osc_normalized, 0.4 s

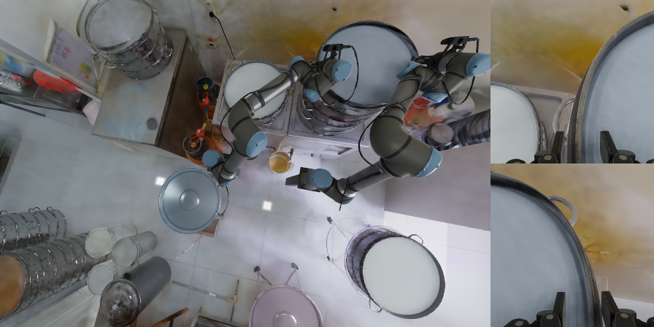R 716 -710 456, 72 12 -69, 18 -98 1, 36. L 629 -209 456, 71 13 -69, 18 -98 0, 35. Camera -118 -3 1308, 12 12 -99, 19 -98 -10

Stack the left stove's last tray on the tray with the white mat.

[-0.002, 0.001, 0.026, 0.000, 0.000, 0.000, 0.20, -0.001, 0.001, 0.026, 0.000, 0.000, 0.000, 0.20]
